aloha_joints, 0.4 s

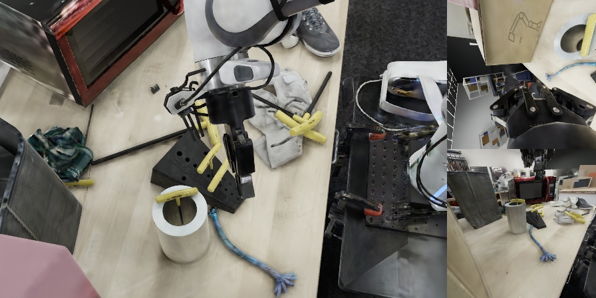R joints -44 -3 53 -124 53 98 145, 428 276 258, -31 74 -60, 25 -55 -80, 27. Camera 393 650 1026, 9 -50 -86, -98 -18 -1
[-0.768, -0.044, 0.932, -2.157, 0.921, 1.704, 2.523, 0.31]

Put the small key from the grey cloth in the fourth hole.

[-0.731, 0.030, 1.060, -1.949, 0.457, 1.799, 2.894, 0.31]
